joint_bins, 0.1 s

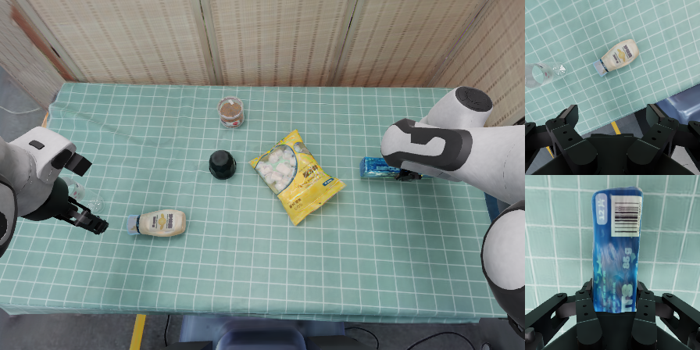R joints -24 27 5 -123 -1 149 30, 540 -424 49, 1 3 -100, -100 5 0, 44. L joints 6 -33 3 -150 1 117 -8, 361 308 299, 0 0 -100, -49 -87 0, 85. Camera 200 -30 858, 38 0 -92, -4 -100 -1

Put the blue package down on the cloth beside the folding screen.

128 129 128 128 128 129 128 132 128 128 128 128 128 128 128 255
